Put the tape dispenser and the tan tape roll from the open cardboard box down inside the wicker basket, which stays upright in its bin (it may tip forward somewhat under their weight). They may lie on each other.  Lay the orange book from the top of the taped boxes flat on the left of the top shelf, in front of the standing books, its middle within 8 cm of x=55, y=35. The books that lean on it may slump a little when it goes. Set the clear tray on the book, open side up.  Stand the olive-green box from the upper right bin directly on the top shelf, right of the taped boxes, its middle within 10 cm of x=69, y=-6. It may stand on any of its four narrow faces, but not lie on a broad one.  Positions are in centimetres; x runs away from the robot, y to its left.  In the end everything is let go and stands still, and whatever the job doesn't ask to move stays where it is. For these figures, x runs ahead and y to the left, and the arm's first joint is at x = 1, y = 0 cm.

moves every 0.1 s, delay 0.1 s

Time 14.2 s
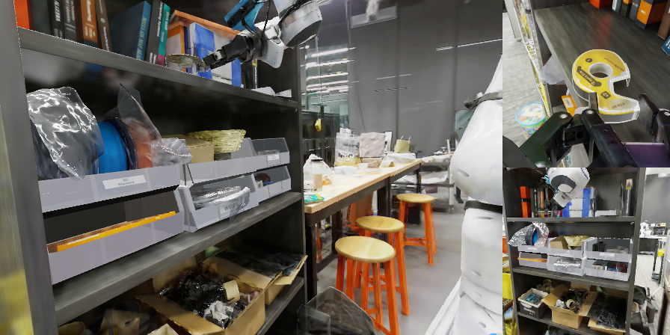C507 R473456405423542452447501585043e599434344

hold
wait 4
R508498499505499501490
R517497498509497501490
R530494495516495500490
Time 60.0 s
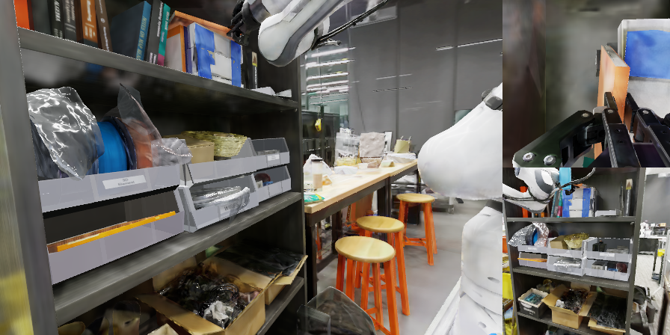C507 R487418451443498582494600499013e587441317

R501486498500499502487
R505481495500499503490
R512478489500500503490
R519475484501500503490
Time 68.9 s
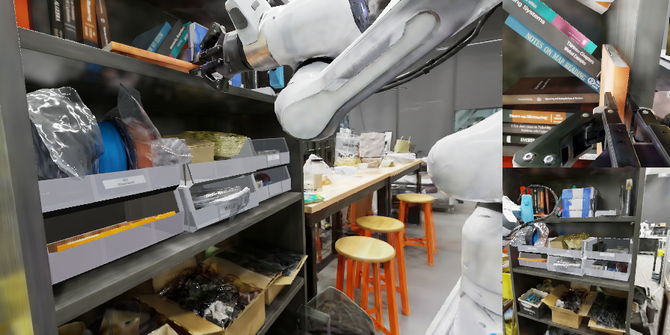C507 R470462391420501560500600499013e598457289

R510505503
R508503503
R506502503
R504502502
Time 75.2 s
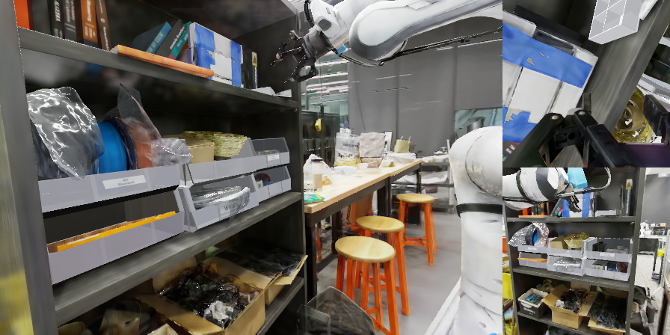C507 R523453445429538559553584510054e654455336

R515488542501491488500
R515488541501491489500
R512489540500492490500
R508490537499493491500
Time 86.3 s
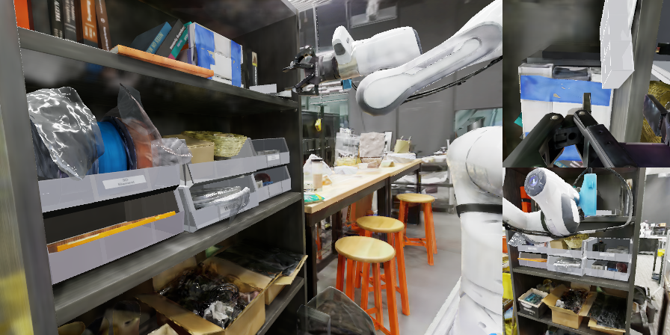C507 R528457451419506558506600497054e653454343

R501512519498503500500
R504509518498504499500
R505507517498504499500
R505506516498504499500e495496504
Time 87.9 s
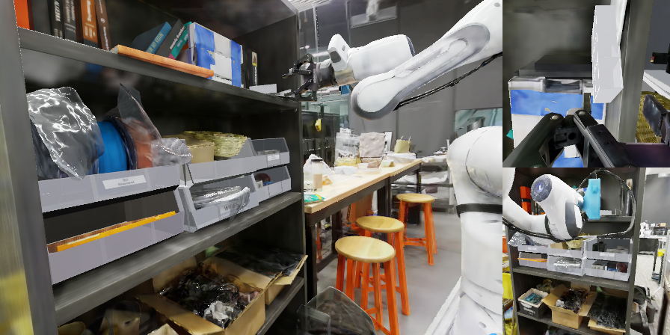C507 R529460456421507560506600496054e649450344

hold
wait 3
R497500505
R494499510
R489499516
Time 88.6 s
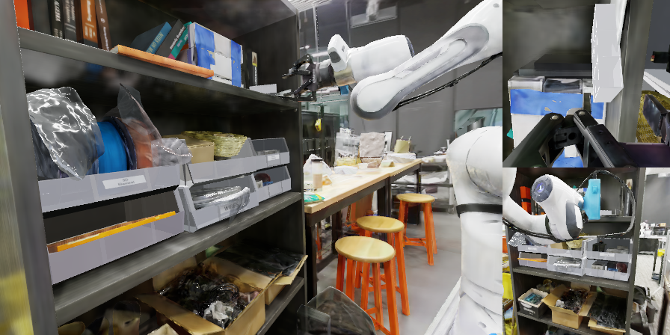C507 R528460456420507560506600496054e649450345

R485500521
R483500521
R482500520
R484500516
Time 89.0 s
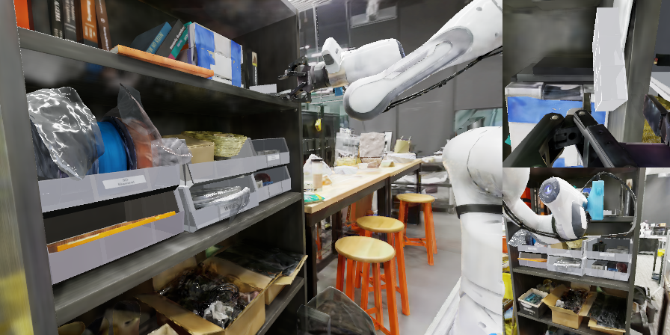C507 R525460461420507560505600496054e645448350

R487500514
R492500510e492496509
R496500506e497499505
R499499503
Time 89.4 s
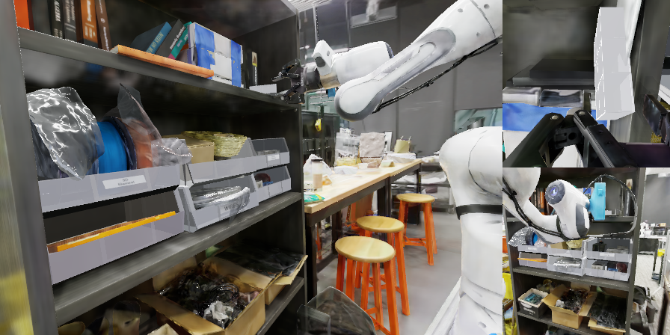C507 R521460464420507560506600496054e641446354

hold
R502500501
R502500501
hold
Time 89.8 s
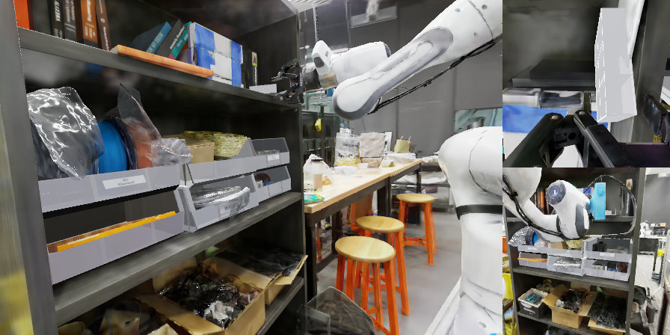C507 R520460465420507560506600496054e641445355

hold
hold
R500500499499500500460
R500500499499500500460
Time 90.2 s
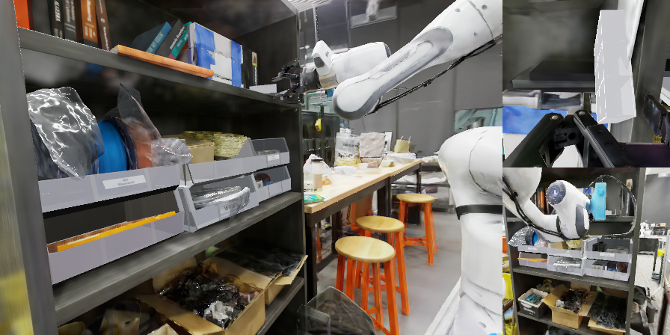C507 R521460465420507560506600496052e641446355

R500500499499500500460
R500500499500500500460
R500500499500500500470
R499500499500500500472e506503501
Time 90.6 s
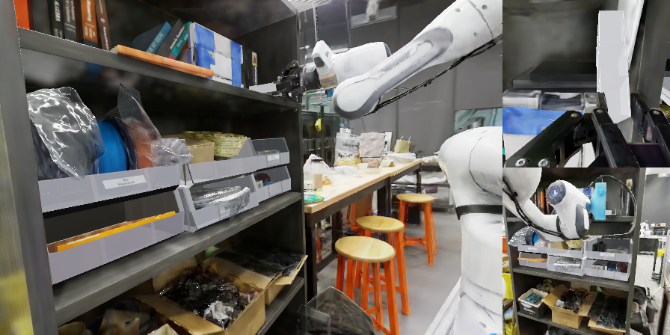C507 R521460465420507560506600496028e641446355

R500497498500500500472e508505500
R500494497500500500472
R504492491
R507490488
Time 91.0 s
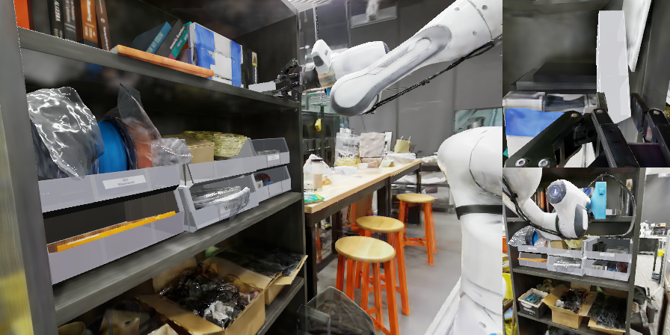C507 R521458465421506561505600496028e642446355

R511489486
R515491484
R514496487
R511501490
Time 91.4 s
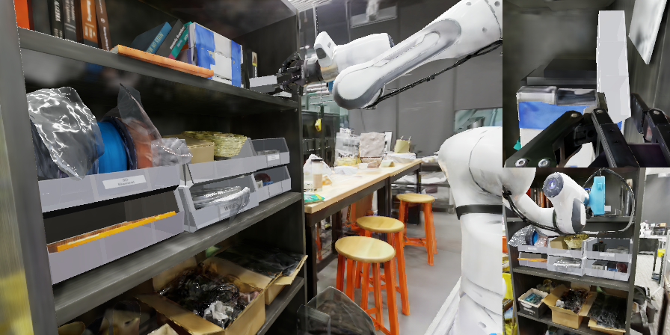C507 R522454463420505560504600496028e645448353

R507505493
R504506495
R503506496
R503505497
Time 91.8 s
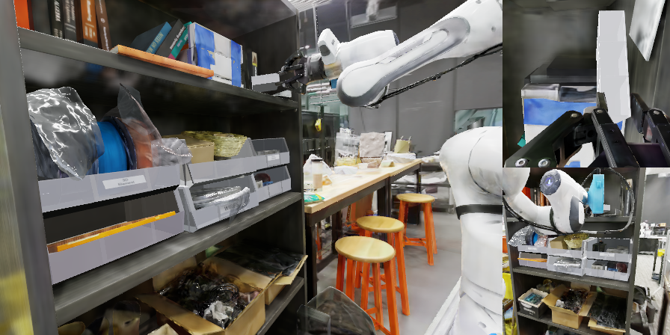C507 R523453461420506560504600496028e648449351

R503503498
R502502499
hold
hold
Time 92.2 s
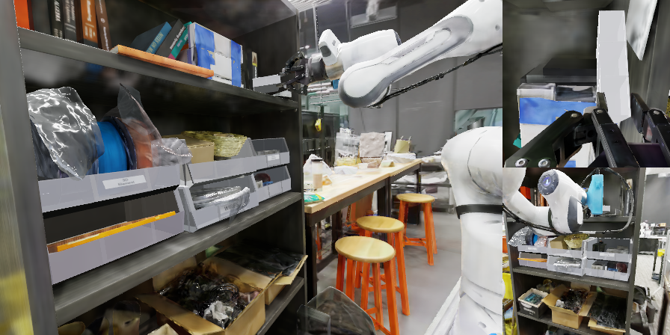C507 R524455460421507561505600496028e648449349

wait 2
R499497487
R499494474
R495494462
R492495456498502501490
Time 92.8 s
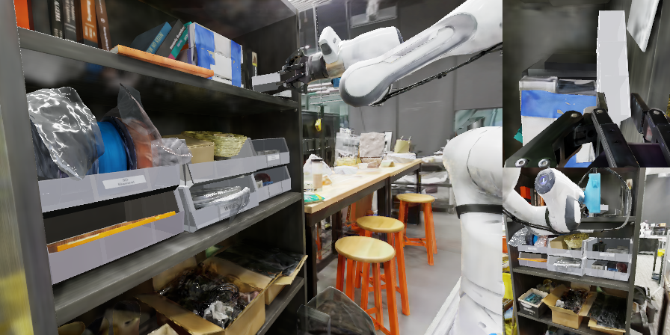C507 R523453456420506560506600498028e647449346

R490498458498502501490
R485501460497503501490
R480503463497503502490
R477503464497503503490
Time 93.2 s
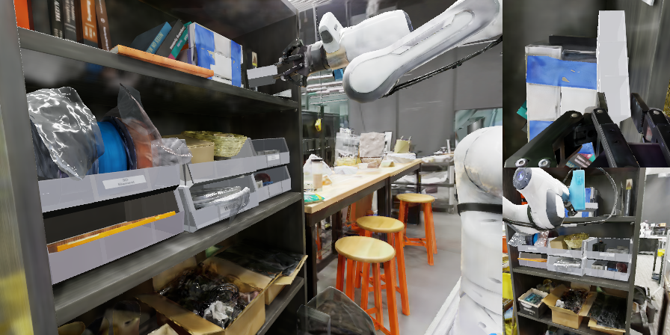C507 R519452443421507561508600498028e644448333

R476502464498503503490
R476501464499503504490
R477499465499503505490
R477498465499502505490
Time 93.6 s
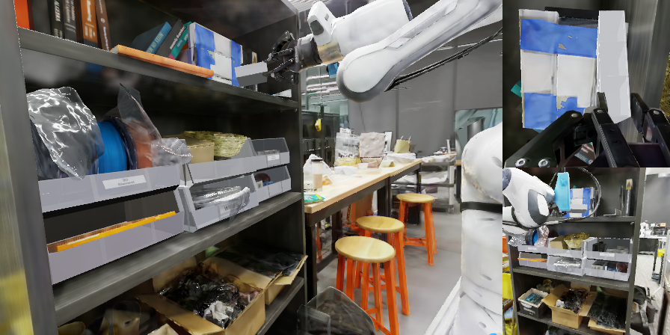C507 R511453430422509562509600497028e636447321

R477497464499502505490
R478496464499502505490
R478495464499503505490
R478495464499503505490
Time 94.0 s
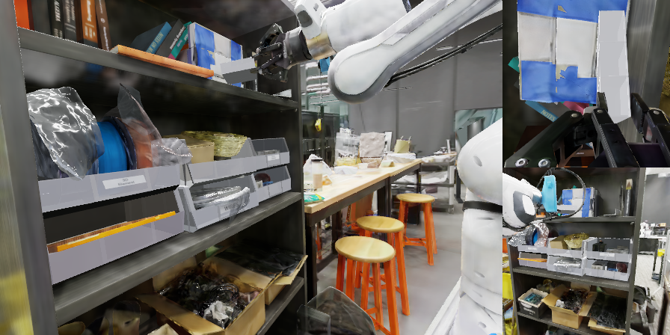C507 R502453418422508563508600497028e629448310

R479496465499503505490
R478497466498504504490
R477497467498504504490
R476495467498504504490
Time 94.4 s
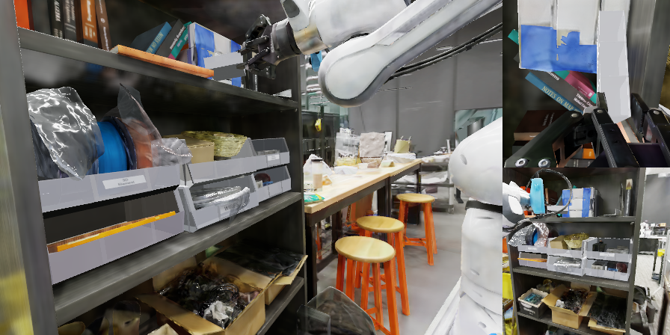C507 R494454406423507563508600498028e623452300

R473493468498504504490
R471491468498504505490
R469489468498504505490
R467489468498504505490
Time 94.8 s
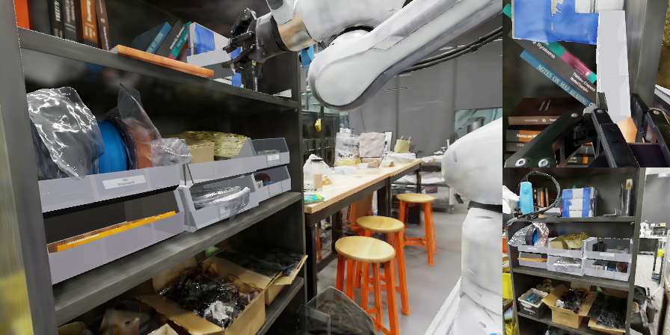C507 R486456395425507565508600498028e618458290

R465490467498504505490
R465490467499503505490
R466491468499503505490
R469492471498503504490
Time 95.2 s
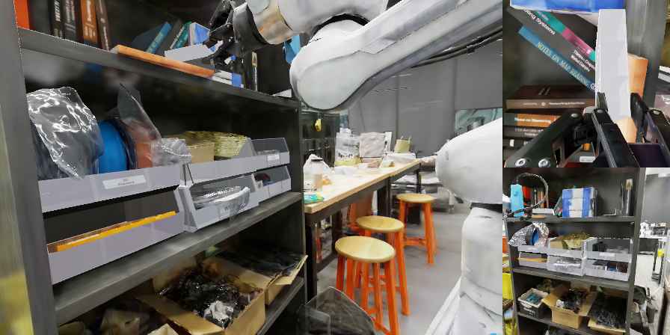C507 R477456385427506568507600498028e612465283

R472492474498502504490
R477492479498501504490
R480494482498501504490
R483495486497501505490
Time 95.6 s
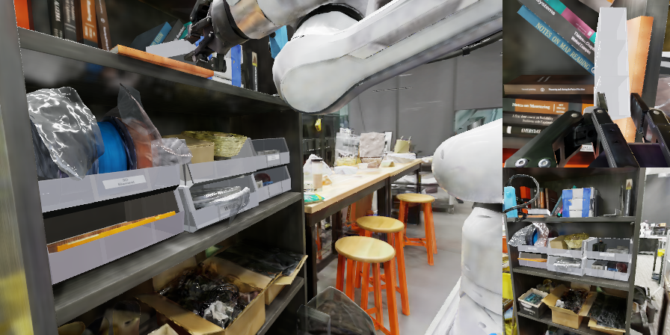C507 R471456378428506569507600499028e608470278

R484496487497500504490
R485497488497500504490
R487497489497499504490
R487498489497499504490
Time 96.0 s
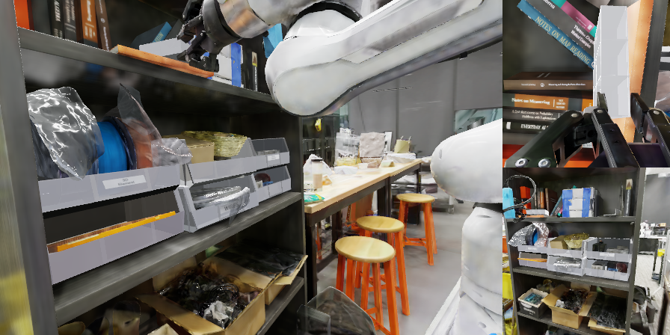C507 R468457375429505570506600499028e606473276

R486500489497499503490
R485501488497499503490
R486501489497499503490
R487501490497498503490
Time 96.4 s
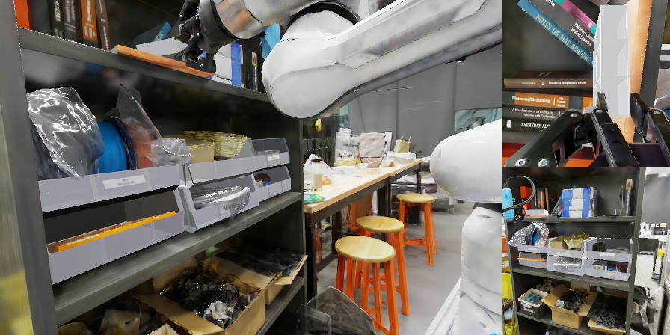C507 R467457374429504571505600499028e605474275

R488501491497498503490
R489501491496498502490
R489501491496498502490
R489500491496498502490
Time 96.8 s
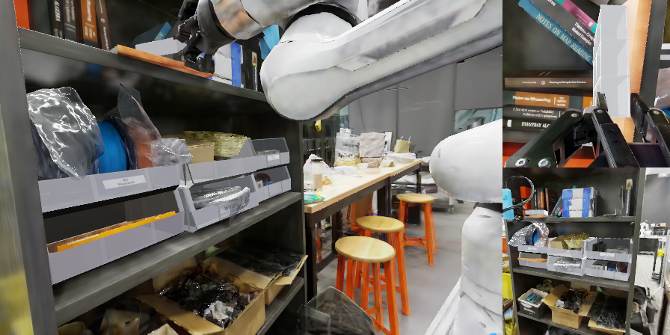C507 R467457374430504571505600499028e605475275

R489500492497498502490
R492500495498498501490
R495499499
R497499502
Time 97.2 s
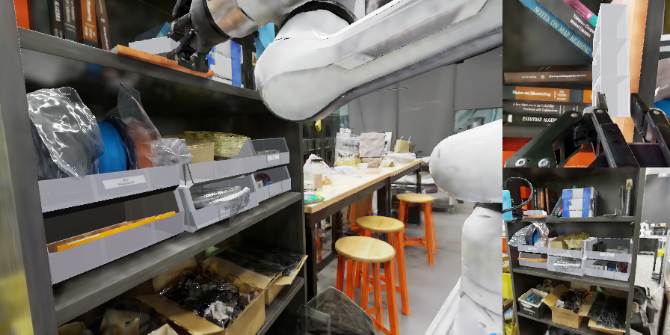C507 R465458371429504570503600498028e604475275

R498499502
R499499502
R501499502
R501499502
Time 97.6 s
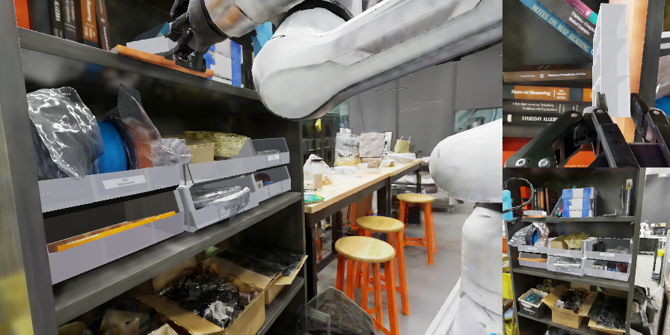C507 R464458371428505569503600496028e604474275

R502499502
R502499502
R502499502
R502499502
R502499502
R502499502500500500518
R502499502500500500518
R502499502500500500518
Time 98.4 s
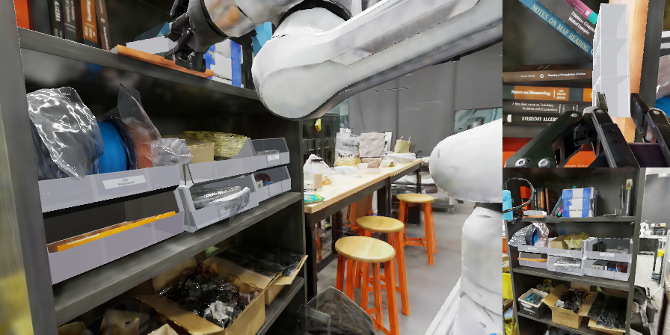C507 R464458372428505569503600496032e604474275

R502498501501500500510
R502496499
R502496498
R502496498
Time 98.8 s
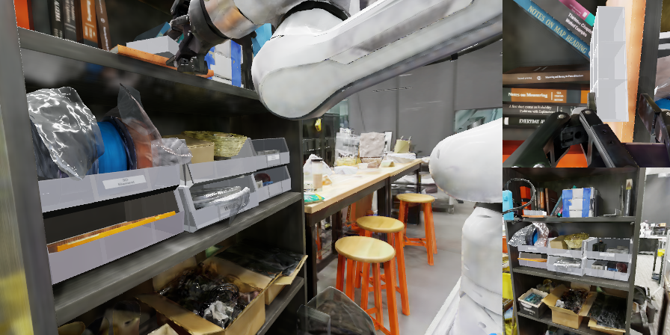C507 R464458373428506569504600495046e604473276

R502497498
R502498498
R502498498
R502499498
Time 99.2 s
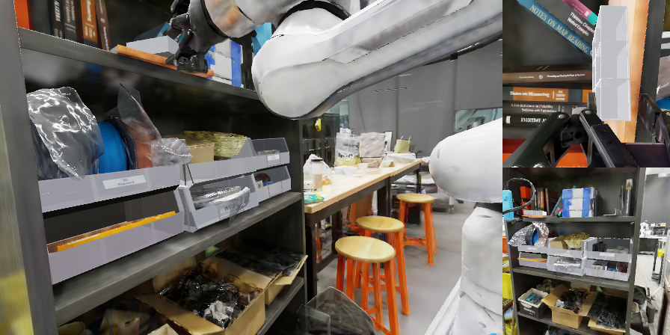C507 R464458372428505569503600496046e604473276

R502499499
R502500500
R502501500
R501502501
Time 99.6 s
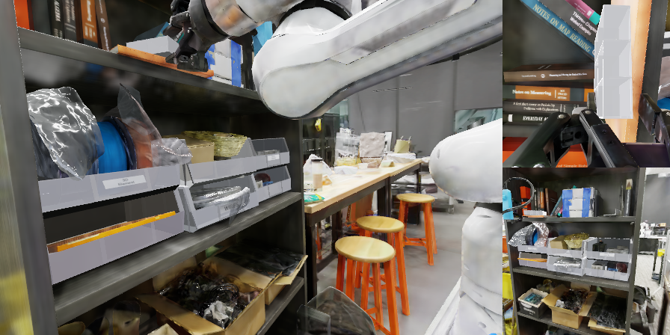C507 R464457372428504569503600497046e604474275

hold
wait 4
R504500496
R508500492
R512500489
